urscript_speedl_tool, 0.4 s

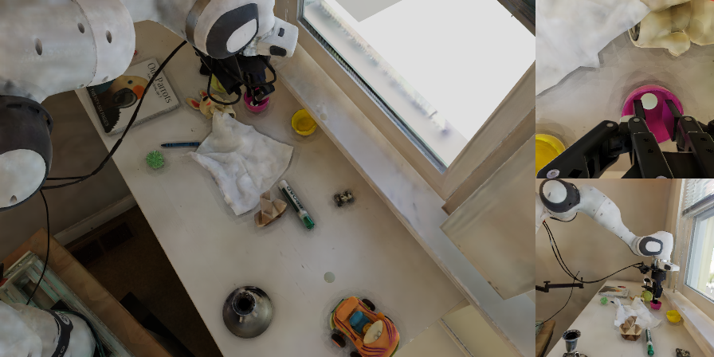R -42 769 591, -1 100 -2, -55 1 84, 23. Camera 812, -1 90 44, 100 1 0

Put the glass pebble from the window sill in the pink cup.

speedl(in_tool([-0.035, -0.060, -0.114, 0.01, -0.07, 0.08]), a=5)
rq_move(163)
